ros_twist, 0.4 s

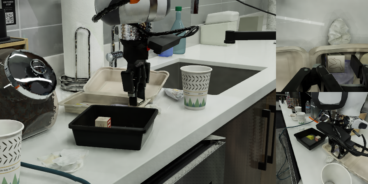R 598 470 35, 2 -3 -100, -98 22 -3, 49. Camera -592 232 366, 95 19 -25, 19 -98 0

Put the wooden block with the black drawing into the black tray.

twist: {linear: {x: 0.001, y: -0.001, z: 0.000}, angular: {x: 0.00, y: 0.00, z: 0.00}}
gripper: {position: 0.048}
